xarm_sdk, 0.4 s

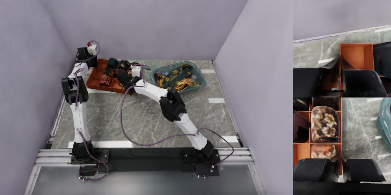R 456 71 52, 75 -16 -64, -19 -98 3, 2. L 674 374 43, 81 -15 -57, -17 -99 1, 3. Camera -119 10 858, 51 -2 -86, -1 -100 2
right.set_servo_cartesian([455.6, 70.7, 51.5, 177.6, -50.1, -8.8])
right.set_gripper_position(23)
left.set_servo_cartesian([674.0, 374.3, 43.2, 178.7, -54.9, -8.8])
left.set_gripper_position(26)

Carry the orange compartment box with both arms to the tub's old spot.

right.set_servo_cartesian([458.4, 74.4, 76.1, 178.3, -51.0, -9.0])
right.set_gripper_position(158)
left.set_servo_cartesian([673.5, 377.1, 44.8, 178.7, -54.4, -8.8])
left.set_gripper_position(268)
